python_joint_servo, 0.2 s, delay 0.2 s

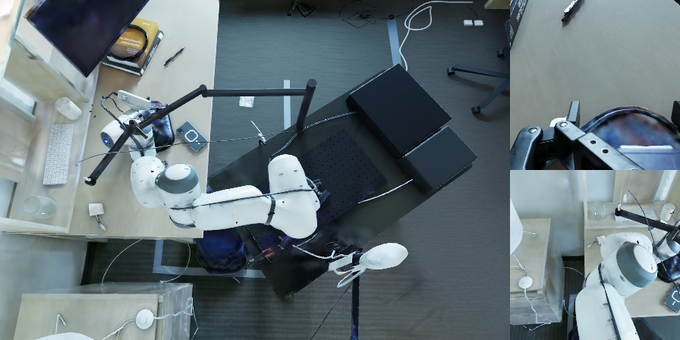R joints -21 80 -58 -84 4 140 -83, 177 -720 46, -69 -47 -55, -56 83 0, 87. Camera 197 93 1291, -16 -23 -96, -83 56 0
arm.servo_j([-0.358, 1.404, -1.011, -1.463, 0.066, 2.438, -1.446])
arm.gripper.move(0.087)

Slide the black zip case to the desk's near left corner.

arm.servo_j([-0.236, 1.350, -1.000, -1.626, 0.023, 2.600, -1.465])
